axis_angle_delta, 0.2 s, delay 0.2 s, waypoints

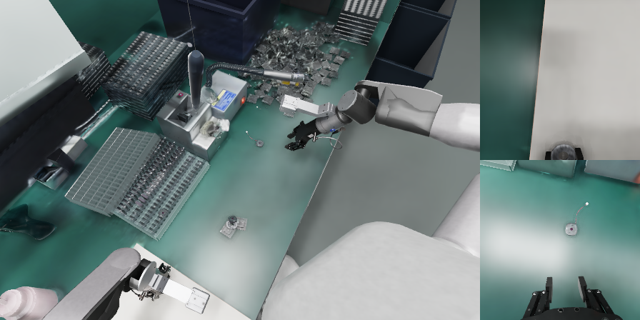R 433 -329 98, 39 31 -86, 62 -78 0, 34. L 306 219 21, 0 -1 -100, -55 84 -1, 32. Camera 123 88 879, 39 -27 -88, -57 -82 0

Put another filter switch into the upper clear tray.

right position: 0.0 0.1 0.0; rotation: 0.33 0.06 0.94 0.1; gripper: 3.5
left position: -0.1 0.0 -0.3; rotation: 0.33 0.43 -0.84 0.7; gripper: 4.4
